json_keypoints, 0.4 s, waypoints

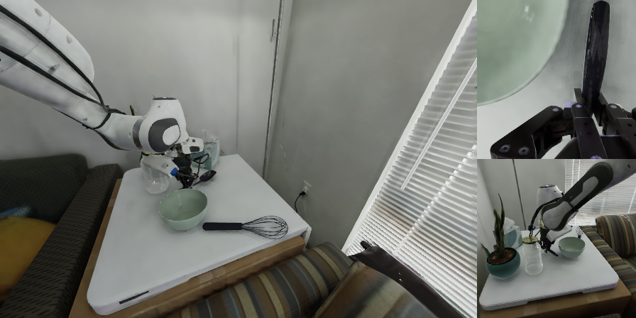R 762 136 29, 12 -2 -99, 2 100 -2, 15. Camera 403 -304 439, 77 46 -45, 53 -85 5
{"arm": {"points": [747.2, 138.7, 148.5, 761.4, 119.0, 29.7, 762.0, 154.0, 29.1]}}

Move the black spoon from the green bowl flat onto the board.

{"arm": {"points": [749.6, 143.3, 136.0, 767.4, 133.2, 17.3, 767.5, 153.3, 17.3]}}
